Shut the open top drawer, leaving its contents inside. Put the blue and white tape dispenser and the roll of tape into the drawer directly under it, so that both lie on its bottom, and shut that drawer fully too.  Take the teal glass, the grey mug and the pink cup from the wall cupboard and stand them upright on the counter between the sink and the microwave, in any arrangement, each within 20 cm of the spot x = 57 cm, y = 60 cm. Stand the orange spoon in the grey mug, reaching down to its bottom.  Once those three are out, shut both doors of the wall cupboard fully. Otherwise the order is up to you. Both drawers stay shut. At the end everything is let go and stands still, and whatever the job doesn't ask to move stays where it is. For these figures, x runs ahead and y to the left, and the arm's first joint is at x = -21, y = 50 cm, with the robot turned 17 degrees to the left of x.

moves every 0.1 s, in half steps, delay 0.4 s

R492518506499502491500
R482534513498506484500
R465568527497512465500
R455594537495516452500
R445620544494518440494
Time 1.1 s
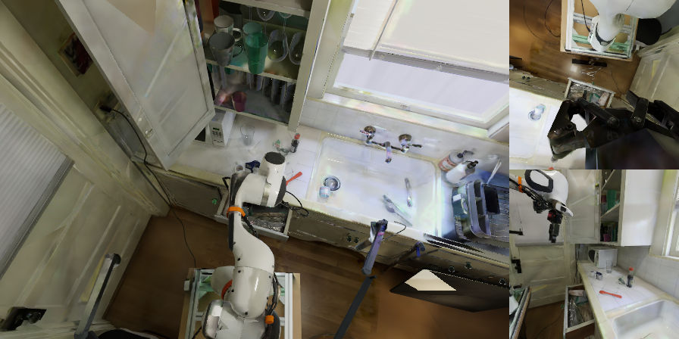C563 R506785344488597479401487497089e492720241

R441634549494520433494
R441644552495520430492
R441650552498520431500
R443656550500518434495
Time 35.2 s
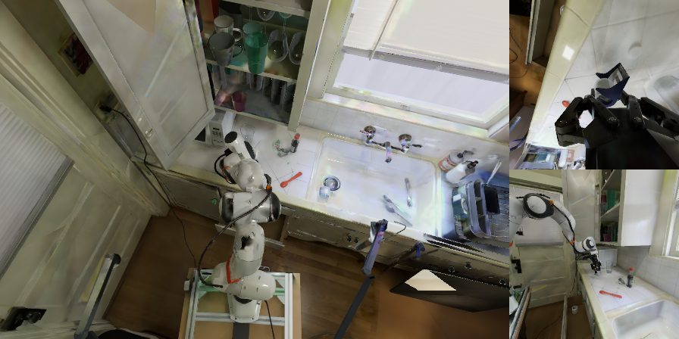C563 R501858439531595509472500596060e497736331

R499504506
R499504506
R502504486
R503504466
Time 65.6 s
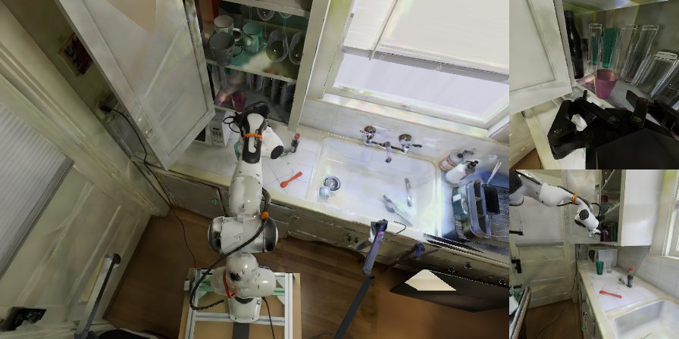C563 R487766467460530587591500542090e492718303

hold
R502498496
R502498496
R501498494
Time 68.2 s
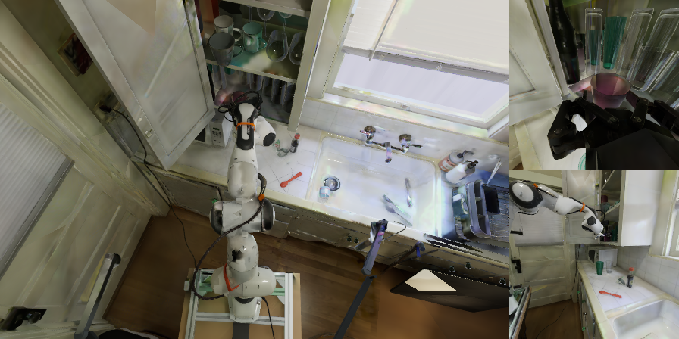C563 R480772485460531586591501542090e491727321

R503502505500500500460
R504502502500500500460
R503502500500500500460
R505490497500500500460
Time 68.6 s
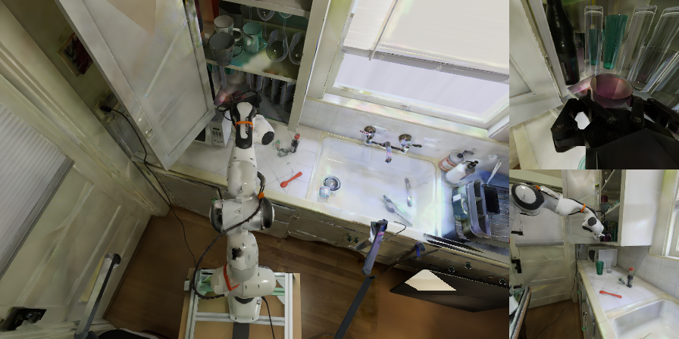C563 R479773487460531586591500542074e490728322

R506480491
R505470489
R504464485
R501470484
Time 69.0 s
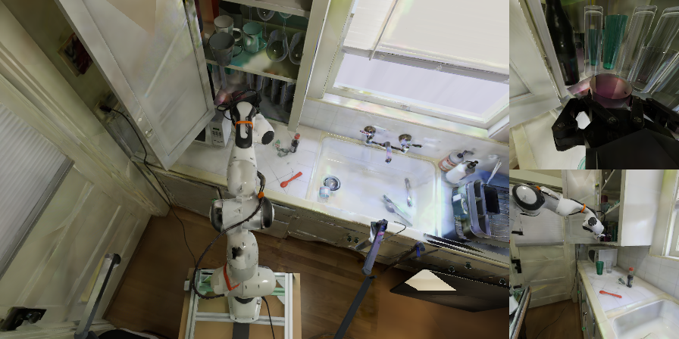C563 R479773488460531586591500542072e490729323

R498478484
R498486484
R497492485
R498494487
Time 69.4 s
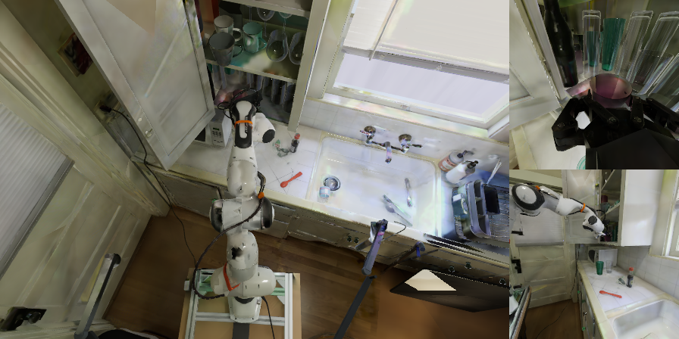C563 R481770488461531587591500542072e490729323

R498494487
R498498487
R498500487
R497502490
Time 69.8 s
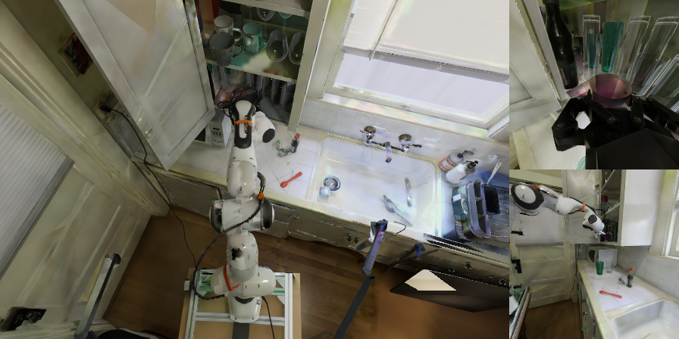C563 R481768488461531587591500541072e490728322

R498502494
R498502497
hold
hold
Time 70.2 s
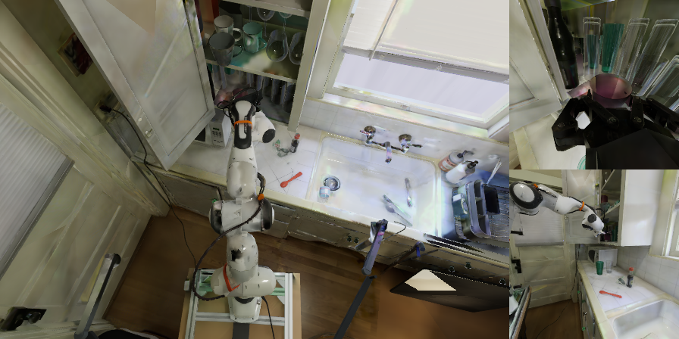C563 R481768487461531587591500541072e490727321

hold
hold
hold
R505498482
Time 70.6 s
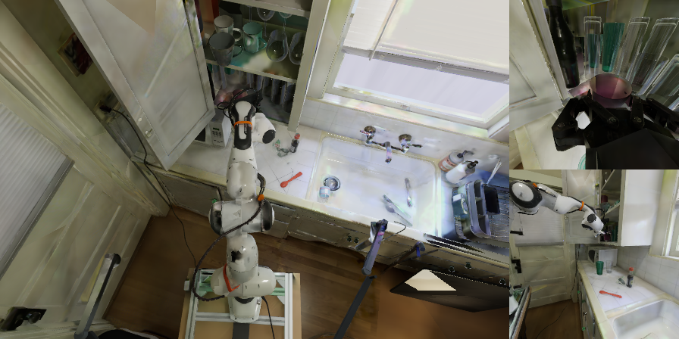C563 R480768486460531586591500542072e490727320

R508498463
R512498430
R517494402
R517492382
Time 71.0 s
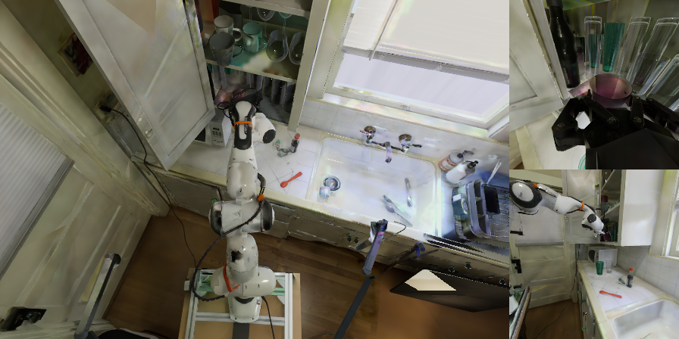C563 R480768486460531586591500542072e490727320

R519490371
R525498365
R530506362
R551536371
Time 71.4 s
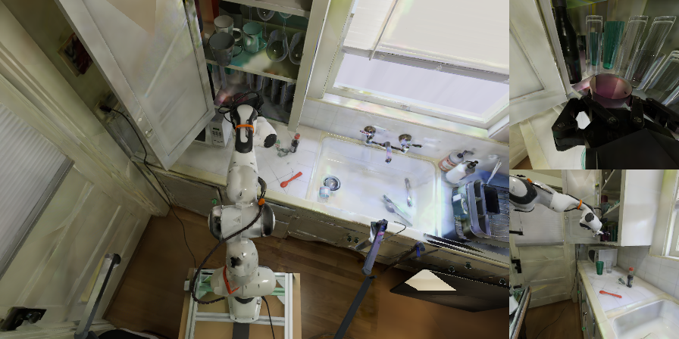C563 R482768476460532586591501542072e491722312

R570562384
R588592406
R598612428
R588630462
